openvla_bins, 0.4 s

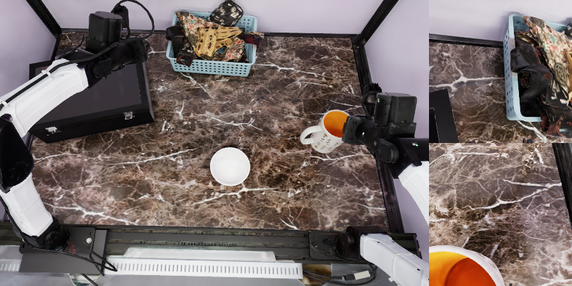R 372 -51 730, 9 -29 95, 99 12 -6, 8. L -215 -283 800, 26 -46 85, 95 -3 -31, 31. Camera 824, 0 -36 -93

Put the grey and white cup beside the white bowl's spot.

162 144 123 127 133 143 0 128 128 128 128 128 128 82
